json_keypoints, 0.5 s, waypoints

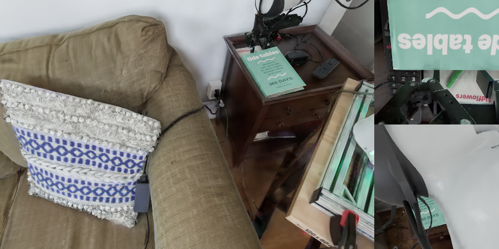R 474 -273 41, -7 -8 -99, 63 77 -11, 52. Camera 245 542 593, 35 -45 -82, -79 -61 0
{"arm": {"points": [482.6, -263.5, 160.5, 451.2, -300.8, 45.1, 496.2, -245.1, 37.3]}}

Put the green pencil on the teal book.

{"arm": {"points": [494.8, -287.7, 148.9, 466.1, -299.6, 30.8, 508.0, -281.3, 27.6]}}
